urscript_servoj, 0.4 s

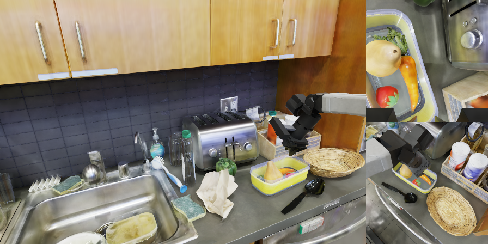R joints -5 138 130 -56 -13 -81, 568 -51 117, 44 19 -88, 89 -22 40, 28. Camera -3 607 532, 89 -32 -33, -36 -93 -6
servoj([-0.0821, 2.4065, 2.2668, -0.9787, -0.2257, -1.4169])
rq_move(160)

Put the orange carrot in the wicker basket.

servoj([-0.1026, 2.4769, 2.3483, -1.0629, -0.2872, -1.5474])
rq_move(155)
